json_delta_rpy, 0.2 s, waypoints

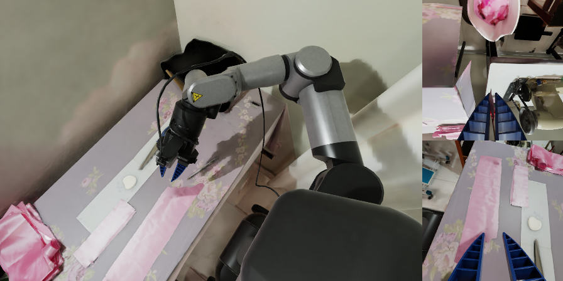R 378 -41 159, -5 70 -71, 98 17 10, 29. L 209 567 31, 43 12 -90, -13 99 7, 6. Camera 192 5 757, 22 -33 -92, -82 -57 1

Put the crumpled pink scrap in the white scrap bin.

{"right": {"position": {"x": 0.3, "y": -0.2, "z": 0.1}}, "left": {"position": {"x": -12.1, "y": 13.1, "z": -18.9}, "rotation": {"roll": 0.2, "pitch": 2.9, "yaw": 0.5}, "grip": 0.00}}
